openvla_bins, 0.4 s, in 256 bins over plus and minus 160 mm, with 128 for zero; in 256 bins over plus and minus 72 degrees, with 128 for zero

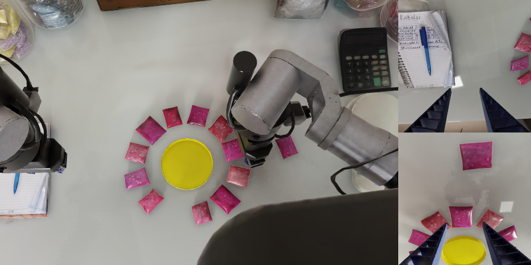R 92 28 901, 1 29 96, 30 91 -28, 60. L -292 71 810, 0 28 96, 100 -2 1, 51. Camera 919, 0 -28 -96

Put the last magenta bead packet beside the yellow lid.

205 117 112 128 125 121 153 128 128 128 128 128 128 126
